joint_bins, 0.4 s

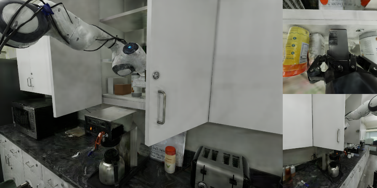R joints -8 25 4 -89 62 166 -70, 848 -91 627, 85 15 -51, -16 99 1, 71. Camera 111 -585 688, 76 64 -14, 64 -76 1

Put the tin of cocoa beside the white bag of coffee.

125 130 132 127 134 130 119 90
